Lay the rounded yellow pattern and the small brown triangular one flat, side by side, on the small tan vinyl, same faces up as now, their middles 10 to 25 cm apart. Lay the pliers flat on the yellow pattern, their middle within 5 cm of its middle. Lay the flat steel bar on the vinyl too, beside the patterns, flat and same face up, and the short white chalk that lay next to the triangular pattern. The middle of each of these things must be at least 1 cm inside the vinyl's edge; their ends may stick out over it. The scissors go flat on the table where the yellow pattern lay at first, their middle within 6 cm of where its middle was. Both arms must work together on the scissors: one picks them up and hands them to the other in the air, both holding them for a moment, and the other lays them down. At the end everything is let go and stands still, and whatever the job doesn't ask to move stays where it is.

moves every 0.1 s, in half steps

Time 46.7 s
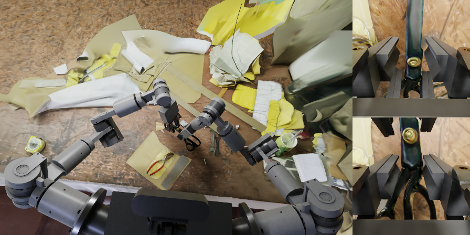C565 R511786361478595521568500574028e586744318 L502786368520597485559500580026e420724351

L500500500500500500480e495490509
L500498500500500500488
L500500500500500500490
L500500500500500500490
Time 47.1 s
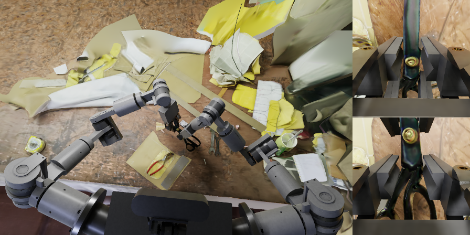C565 R510786361478595520567500574028e586744318 L502786369520597485559500580021e420723351

hold
hold
hold
hold
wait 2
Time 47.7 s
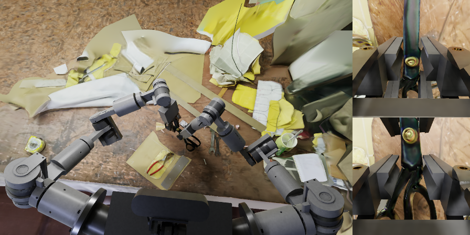C565 R510786361478595520568500574028e586744318 L502786369520597485559500580021e419723351

R500500500500500500525
R500498500500500500525
R500500500500500500520
hold
